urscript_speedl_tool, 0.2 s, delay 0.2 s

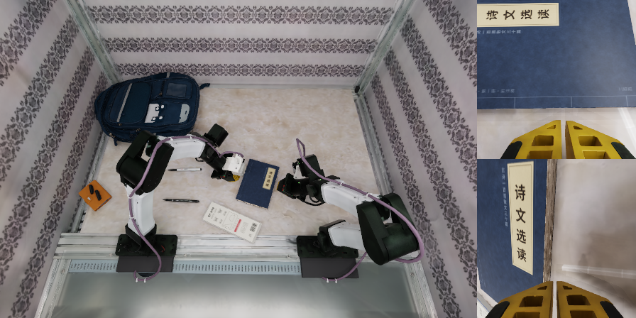R 155 924 397, -51 81 29, 79 58 -20, 0. L -9 919 443, 63 75 -22, -33 1 -94, 0. Camera 954, 0 87 49, 100 0 0

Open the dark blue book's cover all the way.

speedl(in_tool([-0.011, 0.018, 0.008, -0.06, -0.06, 0.04]), a=5) # right
rq_move(255) # right
speedl(in_tool([-0.006, 0.009, 0.009, -0.02, 0.00, -0.02]), a=5) # left
rq_move(255) # left
